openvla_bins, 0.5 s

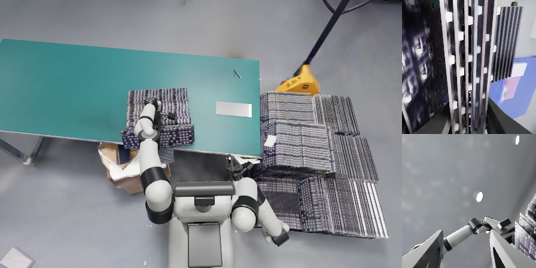R 165 127 1294, -31 -92 -23, -28 -14 95, 44. L -249 -19 1354, 3 83 55, 8 55 -83, 26. Camera 1299, 1 -49 -87

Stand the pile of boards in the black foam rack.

128 128 128 128 128 128 128 128 127 129 129 129 128 117
